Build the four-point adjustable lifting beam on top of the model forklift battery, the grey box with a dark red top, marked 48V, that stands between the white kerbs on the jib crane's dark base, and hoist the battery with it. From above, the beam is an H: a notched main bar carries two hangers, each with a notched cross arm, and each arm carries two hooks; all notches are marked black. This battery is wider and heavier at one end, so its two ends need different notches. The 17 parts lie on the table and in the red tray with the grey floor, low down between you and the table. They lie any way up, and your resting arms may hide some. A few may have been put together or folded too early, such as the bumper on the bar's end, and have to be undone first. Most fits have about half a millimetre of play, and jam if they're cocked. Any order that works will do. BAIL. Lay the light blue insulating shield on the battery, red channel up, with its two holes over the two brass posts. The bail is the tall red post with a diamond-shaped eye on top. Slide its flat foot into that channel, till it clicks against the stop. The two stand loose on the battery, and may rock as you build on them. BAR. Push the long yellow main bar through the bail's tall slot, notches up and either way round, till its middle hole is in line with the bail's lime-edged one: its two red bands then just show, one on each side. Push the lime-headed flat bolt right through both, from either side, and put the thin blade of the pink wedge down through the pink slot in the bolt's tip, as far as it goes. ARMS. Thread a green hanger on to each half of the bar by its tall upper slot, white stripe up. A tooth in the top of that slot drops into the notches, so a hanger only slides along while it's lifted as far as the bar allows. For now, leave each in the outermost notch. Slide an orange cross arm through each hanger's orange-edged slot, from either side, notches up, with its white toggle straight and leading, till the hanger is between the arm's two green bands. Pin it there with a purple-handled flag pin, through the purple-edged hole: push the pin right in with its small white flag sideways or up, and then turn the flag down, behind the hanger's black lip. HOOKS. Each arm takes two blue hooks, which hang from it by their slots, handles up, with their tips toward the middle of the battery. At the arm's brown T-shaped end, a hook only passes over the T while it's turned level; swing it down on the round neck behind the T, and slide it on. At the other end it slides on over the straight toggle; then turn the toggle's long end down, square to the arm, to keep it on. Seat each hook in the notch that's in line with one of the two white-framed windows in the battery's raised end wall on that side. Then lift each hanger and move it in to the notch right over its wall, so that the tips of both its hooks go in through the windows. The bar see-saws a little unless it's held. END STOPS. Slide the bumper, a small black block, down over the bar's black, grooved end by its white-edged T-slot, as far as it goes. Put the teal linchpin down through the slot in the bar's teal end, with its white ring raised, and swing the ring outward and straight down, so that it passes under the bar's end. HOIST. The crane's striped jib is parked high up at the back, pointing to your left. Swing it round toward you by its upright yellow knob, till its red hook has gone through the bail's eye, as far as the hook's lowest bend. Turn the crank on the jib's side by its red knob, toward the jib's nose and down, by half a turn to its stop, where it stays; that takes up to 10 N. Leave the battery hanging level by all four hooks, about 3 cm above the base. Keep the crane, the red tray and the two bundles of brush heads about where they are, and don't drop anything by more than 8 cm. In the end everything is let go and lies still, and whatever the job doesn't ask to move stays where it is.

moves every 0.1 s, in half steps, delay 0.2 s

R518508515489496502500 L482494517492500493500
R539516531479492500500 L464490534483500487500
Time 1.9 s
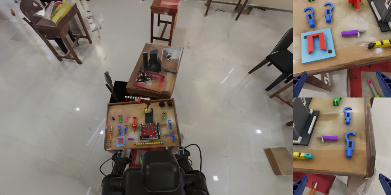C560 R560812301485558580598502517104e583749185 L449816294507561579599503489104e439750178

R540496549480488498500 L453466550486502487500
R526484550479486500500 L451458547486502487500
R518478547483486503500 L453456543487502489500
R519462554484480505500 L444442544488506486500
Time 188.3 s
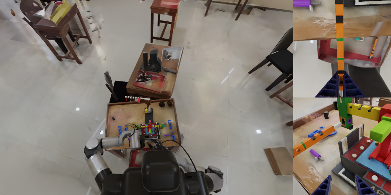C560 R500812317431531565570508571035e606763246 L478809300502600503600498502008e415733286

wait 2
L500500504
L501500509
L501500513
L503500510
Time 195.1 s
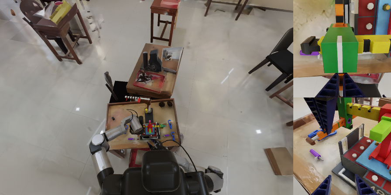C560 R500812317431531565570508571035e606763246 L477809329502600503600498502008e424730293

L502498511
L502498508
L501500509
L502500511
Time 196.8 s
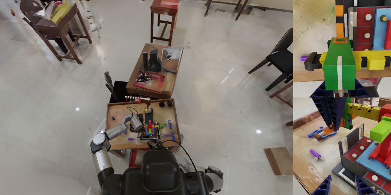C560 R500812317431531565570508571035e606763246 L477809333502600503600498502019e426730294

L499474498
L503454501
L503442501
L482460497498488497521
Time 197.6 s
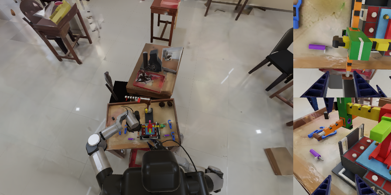C560 R500812317431531565570508571035e606763246 L472800331505600500599495516038e420726292

L471524489490466490500
L472528488490466490500
L471530489491464492500
L472532488491464492500
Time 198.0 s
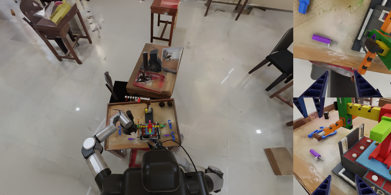C560 R500812317431531565570508571035e606763246 L466804328513599495591490539040e413728287

L475532489490466490500
L476532491490466490500
L474532492491464492500
L476532491491464492500
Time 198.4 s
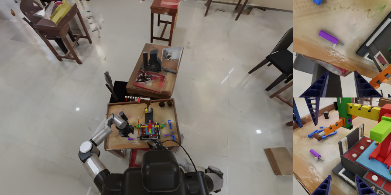C560 R500812317431531565570508571035e606763246 L461810326521597492578488562040e408731281

L478534490490466490500
L477534492490466490500
L475532493491464492500
L478530494491464492500
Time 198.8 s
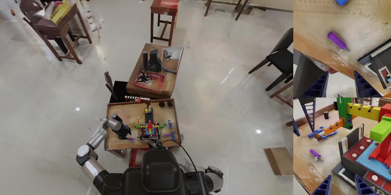C560 R500812317431531565570508571035e606763246 L457817324530595491559489580040e405734276

L480530493490464490500
L479526496490464490500
L480524498492468493500
L487514501495480496500
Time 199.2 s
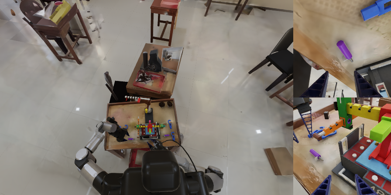C560 R500812317431531565570508571035e606763246 L453822322539592493536492593040e402737271

L489510502494480494500e499516487
L489510504494476494500e500516484
L488512500493478495500
L495506503496488498500
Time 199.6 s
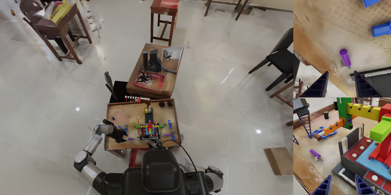C560 R500812317431531565570508571035e606763246 L450825323544590496519495598040e401740268

L497500506498490497500
L498496508497486495500
L494496510495482496500
L493496511495482496500
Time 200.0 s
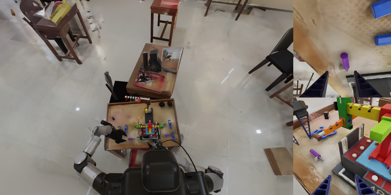C560 R500812317431531565570508571035e606763246 L449826323547588498509498600040e401741266

L495498507496488498500
L497500502
hold
hold
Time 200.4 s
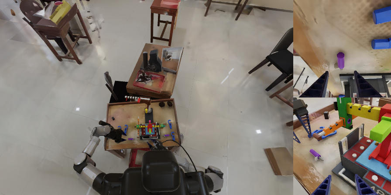C560 R500812317431531565570508571035e606763246 L448825324549587500500501600040e400741265

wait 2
L510500501502500511500
L518500499502500520500
L527494498504504519500
L518494499503504512500
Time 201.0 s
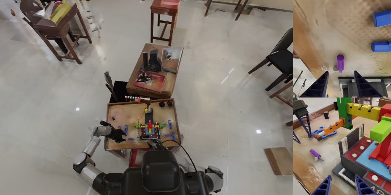C560 R500812317431531565570508571035e606763246 L449826324544590500498501600040e400740265

L513496499503502510500
L509498499502500511500
L513498499502502511500
L513496499502502511500
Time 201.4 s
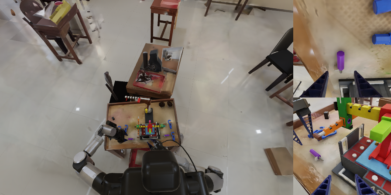C560 R500812317431531565570508571035e606763246 L452825324535594502498499600040e400738267

L517498497502502511500
L513498499501502509500
L509498499
hold
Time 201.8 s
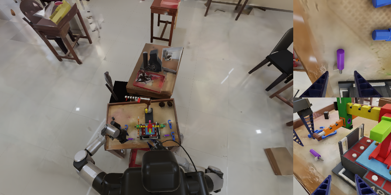C560 R500812317431531565570508571035e606763246 L454825324527596502498498600040e400738269

hold
hold
L504518500
L506534499
L503534498
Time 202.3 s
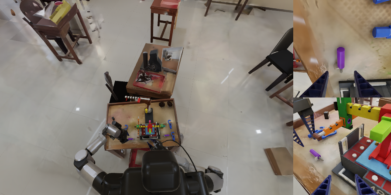C560 R500812317431531565570508571035e606763246 L454826324526596502499498600040e401738269

L502528499
L503524501501500502500
L502522499
L502518499
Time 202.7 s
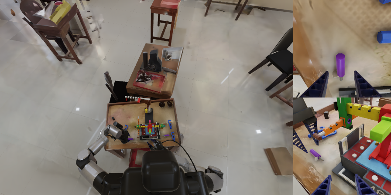C560 R500812317431531565570508571035e606763246 L456831324526597502499498600040e403741270

L502514499
L499510498
L499510498
L500512500
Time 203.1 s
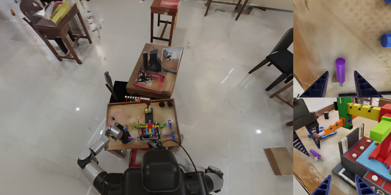C560 R500812317431531565570508571035e606763246 L456834324526597503500498600040e404743270

L502514499
L500512500
L499506498500500500461
L499504498500500500460
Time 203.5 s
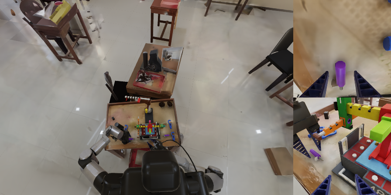C560 R500812317431531565570508571035e606763246 L457836324526597503499497600040e405743270

L499504498500500500473
L499504498500500500487
L499504498500500500487
L499504498500500500487
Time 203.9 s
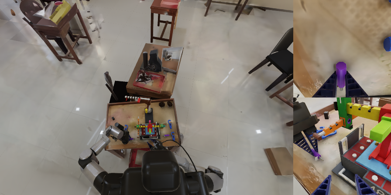C560 R500812317431531565570508571035e606763246 L457836324526597503500497600014e405743270

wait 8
L499488498
L499474498
L500452500
L502438503
L503460505
L502486503
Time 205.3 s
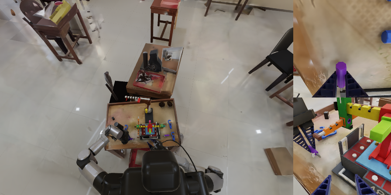C560 R500812317431531565570508571035e606763246 L456830323526597502499498600014e403741270

hold
hold
L501484518507498500490
L500472537513498499490
L495454551517498497490
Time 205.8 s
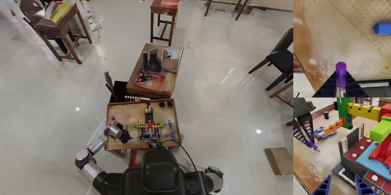C560 R500812317431531565570508571035e606763246 L457827324525597503499497600014e402739270

L488442555515498498490
L489440553512498500490
L492446546510500501490
L499460538507498500490
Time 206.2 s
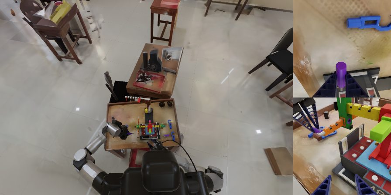C560 R500812317431531565570508571035e606763246 L455818334526596513497487599014e401735271

L505468532506498499490
L509480520
L510488513
L509492508503500501490
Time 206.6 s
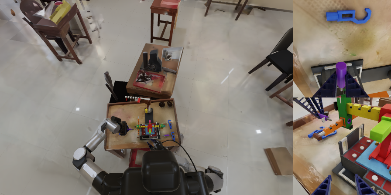C560 R500812317431531565570508571035e606763246 L455810340526595518497482598014e401733273

L507494508
L510494506
L511494507
L506496506
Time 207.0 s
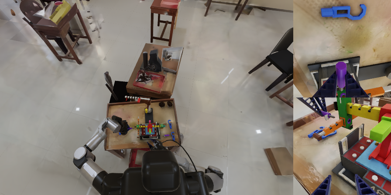C560 R500812317431531565570508571035e606763246 L457809342526595519497481598014e402732274

hold
hold
hold
hold
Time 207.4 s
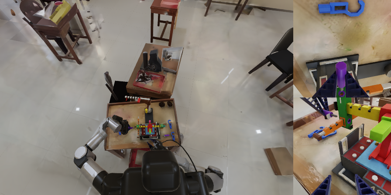C560 R500812317431531565570508571035e606763246 L458808343526595519497481598014e402733275

L503500501
L509500499500498500490
L511500498
L515500498
L509500499
L506500499
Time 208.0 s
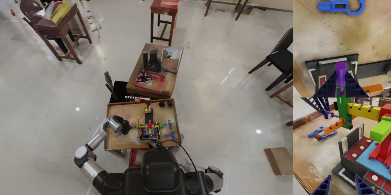C560 R500812317431531565570508571035e606763246 L459809343526595519496481598014e403733275

hold
hold
L506500499499500498490
L511500498
L512498500
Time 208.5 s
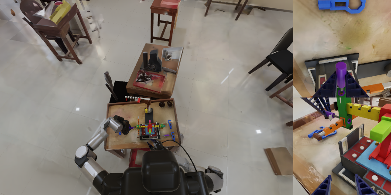C560 R500812317431531565570508571035e606763246 L460809343526595519496481598014e403733275

L507498500
L509500499
L511500498
L513498499
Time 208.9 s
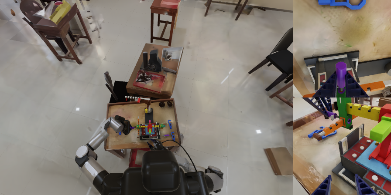C560 R500812317431531565570508571035e606763246 L462809343526595519496482598014e404733276

L510498501
L506500499
hold
hold
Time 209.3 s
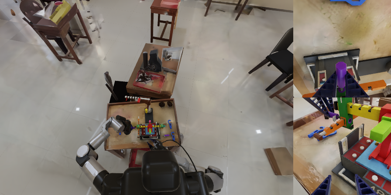C560 R500812317431531565570508571035e606763246 L464809343526595519496482598014e405734277

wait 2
L504500500
L509500499
L512498500
L512498500
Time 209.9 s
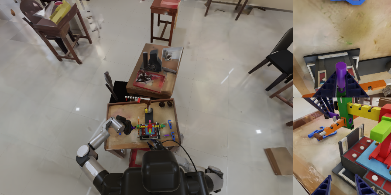C560 R500812317431531565570508571035e606763246 L464809342526595519496482598014e405734277

L513498502501500497490
L512498500
L512498500
L513498502
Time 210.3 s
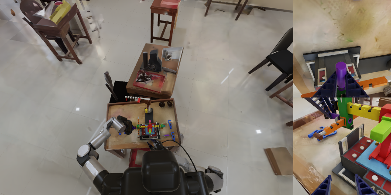C560 R500812317431531565570508571035e606763246 L466809342527594519496482598014e406734277

L513498502
L500500500
L500500500
hold
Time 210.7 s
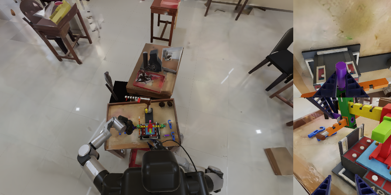C560 R500812317431531565570508571035e606763246 L468808343527594519495481598014e406735278

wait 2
L505498501
L510498501
L508498502
L500500500
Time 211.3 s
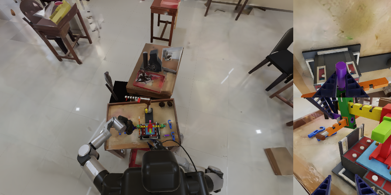C560 R500812317431531565570508571035e606763246 L468808343527594519495482598014e406735278

L500500500
hold
hold
hold
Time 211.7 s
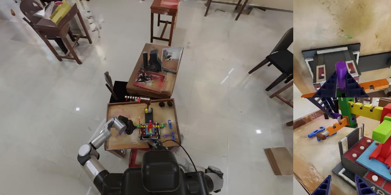C560 R500812317431531565570508571035e606763246 L468808343527594519496481598013e407735278

L502500499499500503490
L503500501500500504490
hold
hold
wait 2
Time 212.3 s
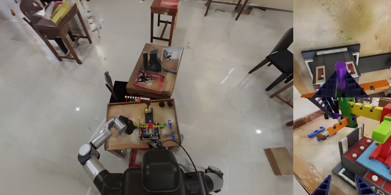C560 R500812317431531565570508571035e606763246 L468808343526595519496481598013e407735278

L502502499499502494490
L500504500499502487490
L496504500499498498490
L496502500500496516490
L503496501501500513490
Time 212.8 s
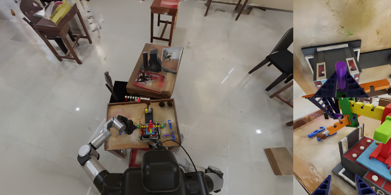C560 R500812317431531565570508571035e606763246 L469809343530594518496482598014e407735278

L504498500
hold
hold
L497502499499500491490
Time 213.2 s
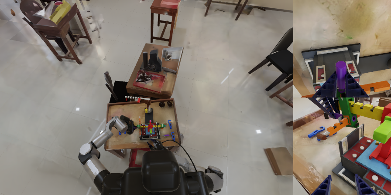C560 R500812317431531565570508571035e606763246 L469808343524595519496481598014e408735279

L497504499499500482490
L494504501499498498490
L490500503500496521490
L502494503502500515490
